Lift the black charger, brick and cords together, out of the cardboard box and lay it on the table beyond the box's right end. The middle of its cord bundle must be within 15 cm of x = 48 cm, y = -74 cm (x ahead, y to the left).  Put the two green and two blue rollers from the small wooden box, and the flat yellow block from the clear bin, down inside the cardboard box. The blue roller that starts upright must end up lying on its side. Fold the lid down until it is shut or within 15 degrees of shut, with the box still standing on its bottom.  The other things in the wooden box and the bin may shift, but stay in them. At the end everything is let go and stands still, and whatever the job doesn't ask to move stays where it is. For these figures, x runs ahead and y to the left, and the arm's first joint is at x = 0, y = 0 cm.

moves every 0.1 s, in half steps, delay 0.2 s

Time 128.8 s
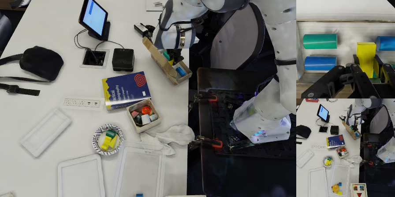C562 R538721430501600499554499416028e552562370

R491524509
R491520509
R491520509
R491520509
R491520509
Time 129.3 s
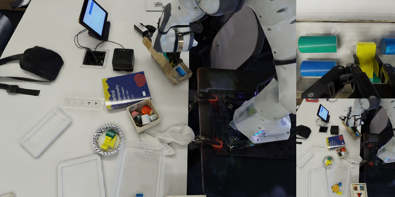C562 R538727430501600499554499416028e551566372

R492514507
R492508507
R492504507
R492500507
R492498507
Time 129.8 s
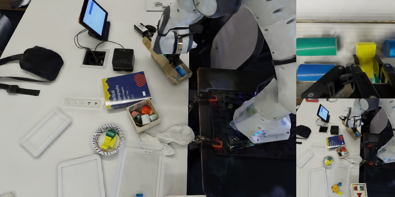C562 R537730430501600499554499416028e551569373

R495498506
R495500504
hold
hold
hold
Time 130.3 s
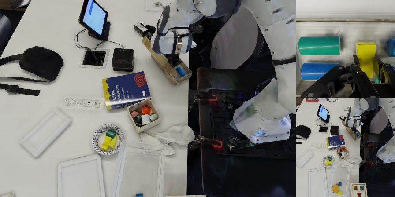C562 R536729431500600500554500416028e551569374

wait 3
R500498500500498500514
R500498500500498500513
R501500498500500500513
R501500498500500500506
hold
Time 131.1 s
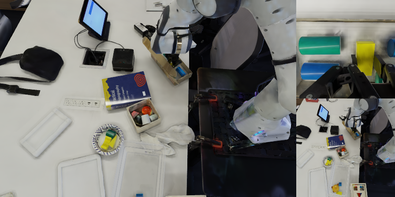C562 R536730431500600500554500416038e551569374

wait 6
R500474500
R498448499
R495402497
R493360492
R491330482
R494362472494500499500
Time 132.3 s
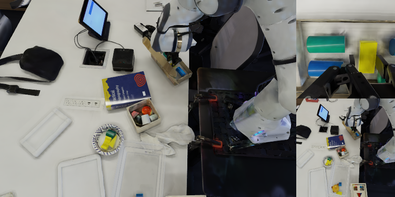C562 R535725433500600502554502416041e552566372

R499358463492500498500
R495358457493502496500
R490346454494502495500
R457352435493502496500
R432366418492502498500
